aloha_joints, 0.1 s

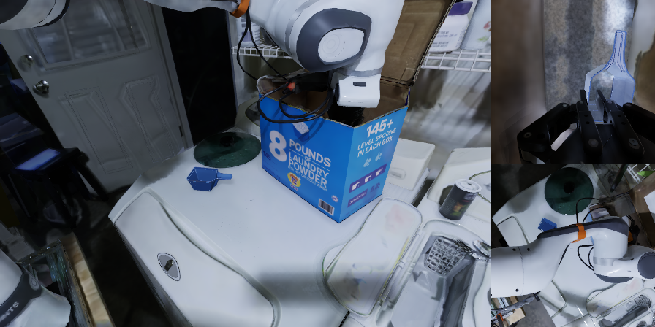R joints -17 32 -6 -85 14 118 71, 673 -238 116, 8 14 -99, 99 -16 6, 20. Camera 200 -471 436, 53 63 -56, 73 -68 -8
[-0.299, 0.566, -0.113, -1.483, 0.244, 2.055, 1.236, 0.22]

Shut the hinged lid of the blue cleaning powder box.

[-0.298, 0.533, -0.118, -1.427, 0.234, 1.968, 1.254, 0.23]
